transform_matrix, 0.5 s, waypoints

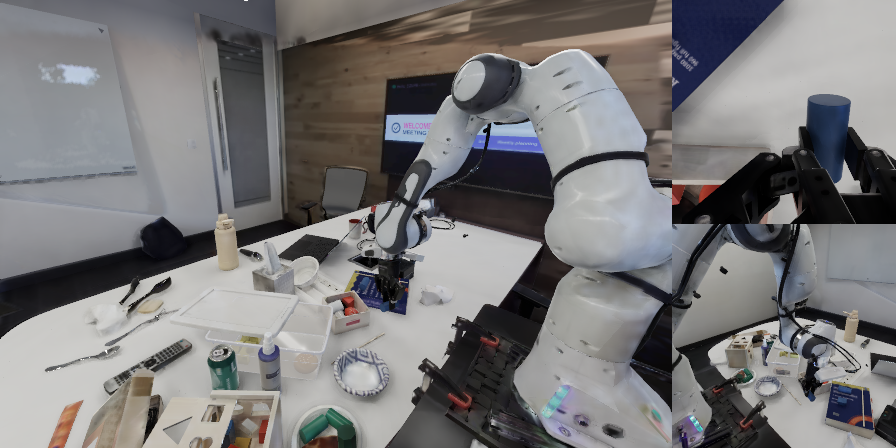R 441 -148 94, -15 5 -99, -93 33 16, 28. Camera 78 553 654, 62 -71 -34, -75 -67 3
matrix: -0.333 -0.931 -0.150 0.441 -0.943 0.329 0.055 -0.148 -0.002 0.160 -0.987 0.094; gripper: 0.028

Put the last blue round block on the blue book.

matrix: -0.459 -0.888 -0.027 0.477 -0.888 0.459 0.029 -0.240 -0.014 0.037 -0.999 0.095; gripper: 0.000
